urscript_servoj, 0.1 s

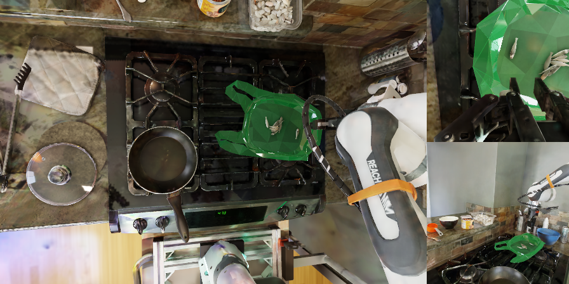R joints -27 3 0 -121 3 124 -32, 494 -241 170, 1 3 -100, -5 100 3, 25. Camera 452 209 770, -1 -21 -98, 0 -98 21
servoj([-0.4721, 0.0499, 0.0042, -2.1166, 0.0502, 2.1650, -0.5612])
rq_move(184)

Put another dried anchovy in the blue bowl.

servoj([-0.4255, 0.0215, 0.0464, -2.1508, 0.0047, 2.1746, -0.5075])
